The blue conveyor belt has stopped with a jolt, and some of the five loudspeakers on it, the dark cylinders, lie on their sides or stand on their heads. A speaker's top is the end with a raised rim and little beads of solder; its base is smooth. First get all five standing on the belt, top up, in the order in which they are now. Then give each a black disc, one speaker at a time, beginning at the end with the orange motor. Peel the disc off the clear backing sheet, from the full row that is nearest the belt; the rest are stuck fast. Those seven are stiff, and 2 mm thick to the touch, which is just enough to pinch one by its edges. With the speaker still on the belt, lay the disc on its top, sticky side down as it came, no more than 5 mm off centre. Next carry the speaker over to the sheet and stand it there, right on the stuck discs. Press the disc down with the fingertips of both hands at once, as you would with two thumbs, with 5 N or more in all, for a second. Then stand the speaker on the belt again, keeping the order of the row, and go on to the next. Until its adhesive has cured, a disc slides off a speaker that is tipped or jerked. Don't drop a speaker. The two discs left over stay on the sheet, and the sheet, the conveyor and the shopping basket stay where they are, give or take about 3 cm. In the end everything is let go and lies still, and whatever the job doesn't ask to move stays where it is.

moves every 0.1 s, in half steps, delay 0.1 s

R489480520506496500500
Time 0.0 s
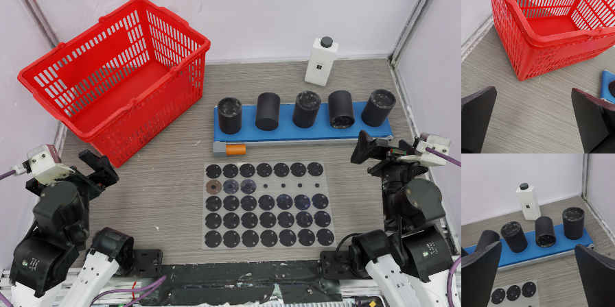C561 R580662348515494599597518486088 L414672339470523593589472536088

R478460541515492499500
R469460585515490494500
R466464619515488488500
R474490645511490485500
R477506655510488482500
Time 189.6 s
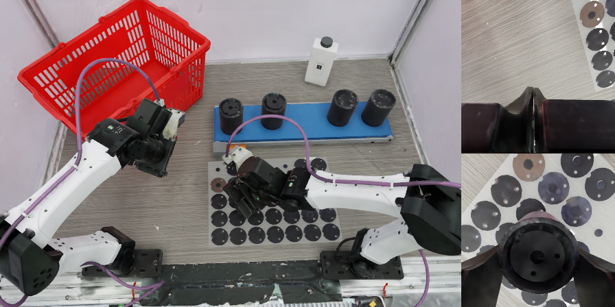C561 R508718340458578545571498570072 L453697349513591538593502464000

R507500498
R507500498
R507500498
R504500499
hold
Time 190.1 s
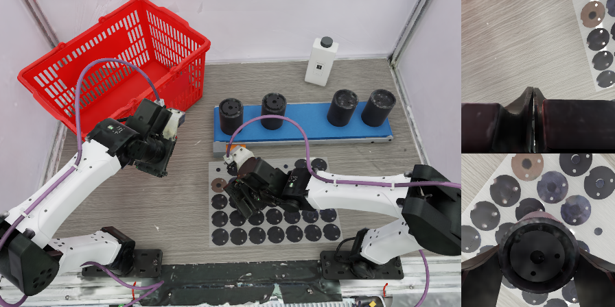C561 R508718339458579546572497570072 L453697349513591538593502464000

hold
hold
R500498500500498500516
R500500500500498500516
R500498500500498500514
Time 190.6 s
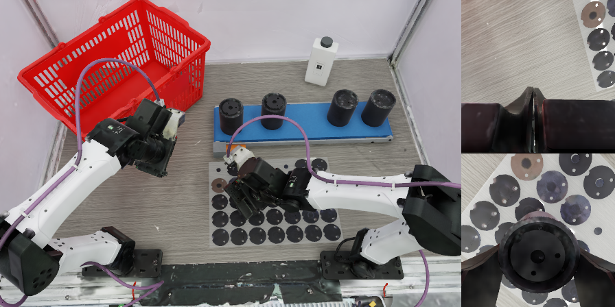C561 R509718339459579546572497570079 L453697349513591538593502464000

hold
hold
hold
hold
R503484497498500499500
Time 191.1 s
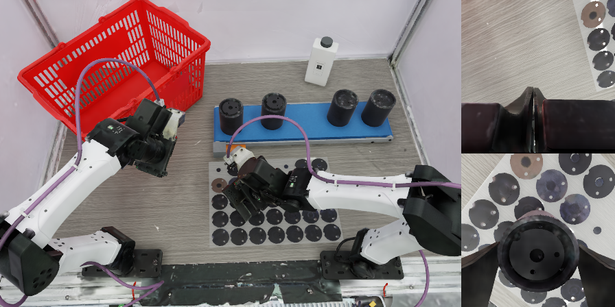C561 R509718339459579546571497570087 L453697349513591538593502464000

R508468494496500494500
R505422491494500498500 L524498504501498492500
R492378491492500504500 L550496508501498484500
R482376496480514523495 L595494507499498466500
R485402495466528537495 L635492506496498450500
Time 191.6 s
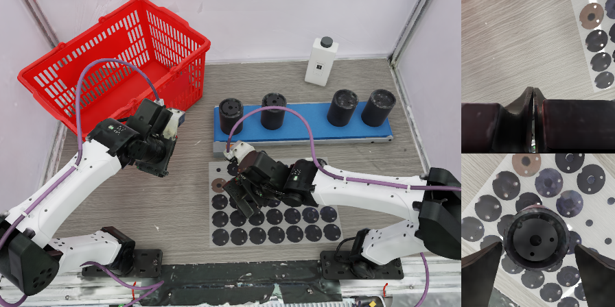C561 R509708339459580544571497570086 L455697349514591538594500465000

R498456493450540542470 L669488500490496435500
R504488495442546546473 L687484496487494426500
R497490495440548552460 L689482492482490422500
R496490494440548553473 L686478487481488420500
R490492499447544550460 L668492489484488435500
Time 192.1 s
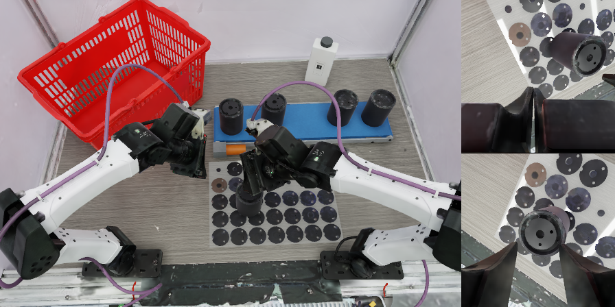C561 R511699341451579538583530547043 L482698347542585532589468468000

R484494505457540547475 L656506489488490449500
R487508502470528532475 L614522488489494471500
R492520497479518518489 L577534486488496485500
R490512499487508513500 L542518493494496492500
R487502502492504510500 L527502501498496493500
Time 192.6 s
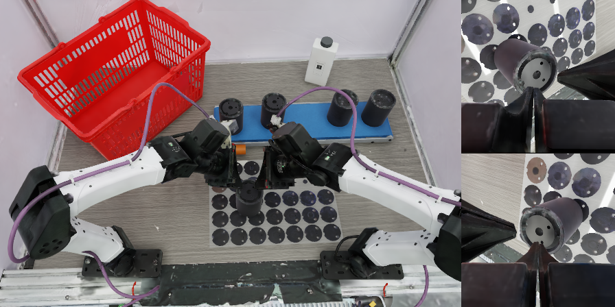C561 R514702341446578532584550521000 L502705342556579525583449476000

R485496506497502509500 L520494503503498492500
R486494504497502509500 L517492506503498492500
R486496504497502508500 L515494505504500495500
R486496504496502507500 L513494504504500495500
R490498503498502506500 L512496502
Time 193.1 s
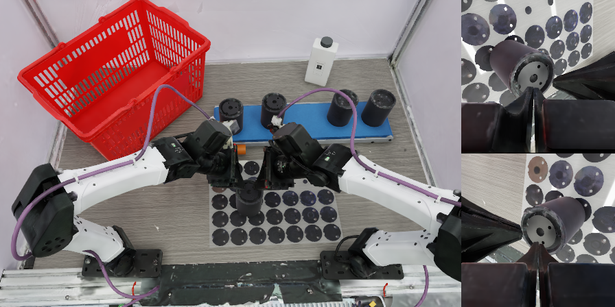C561 R513702341444577532583552519000 L503705343557578526582448478000

R493500502 L510498501
R495504503 L506500502
R497504501
R500506500
R503506499
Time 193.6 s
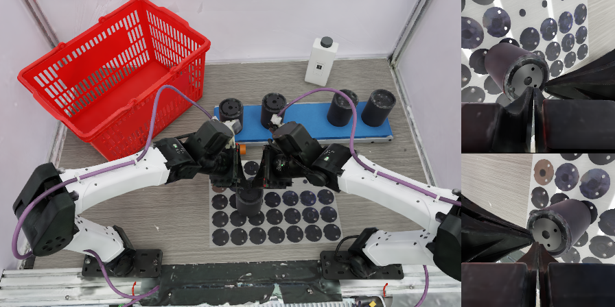C561 R512702341443575532582554518000 L505705343558577526581446477000

hold
hold
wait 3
R500510500497500497500 L498510499497502503500
R500520500494500494500 L497520501496504507500
R500528500491500490500 L497528501493504508500
